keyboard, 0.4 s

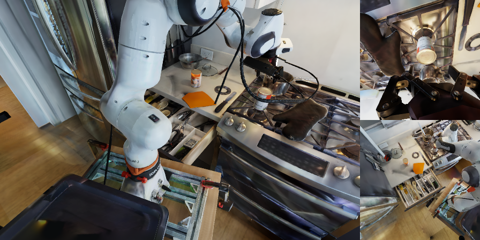R 436 471 836, 31 92 23, -61 1 79, 88. Camera 706, 0 67 75, 100 0 0

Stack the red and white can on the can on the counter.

> a1 s1
